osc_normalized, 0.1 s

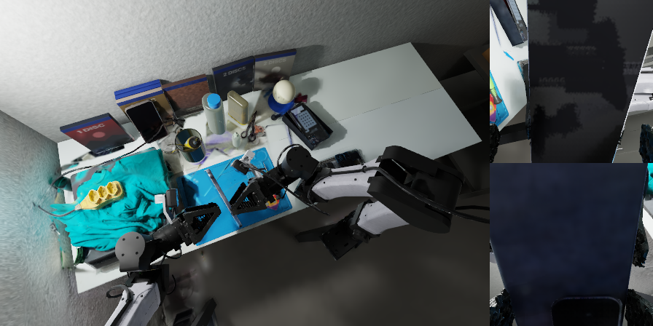R 235 -31 178, 2 100 0, 32 -1 -95, 74. L 257 10 181, -3 -100 -2, -31 -1 95, 94. Camera 147 -1 768, 27 -19 -94, -56 -83 1

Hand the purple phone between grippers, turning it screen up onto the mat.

[0.000, 0.000, 0.000, 0.000, 0.000, 0.000, 0.29, 0.000, -0.016, 0.003, -0.006, -0.007, 0.003, -1.00]
